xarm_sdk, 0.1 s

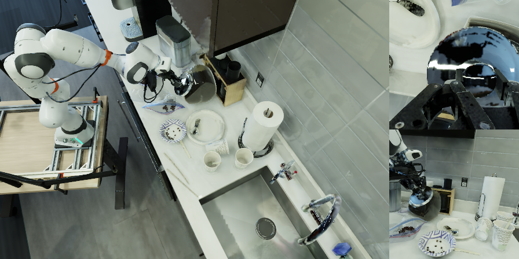R 593 147 198, 57 3 -82, -33 93 -19, 43. Camera 625 -707 1307, 2 46 -89, 100 -6 0
arm.set_servo_cartesian([592.9, 147.2, 198.1, -167.3, 32.5, -153.7])
arm.set_gripper_position(412)

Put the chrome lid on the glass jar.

arm.set_servo_cartesian([578.2, 162.4, 202.0, -167.4, 34.6, -152.7])
arm.set_gripper_position(23)
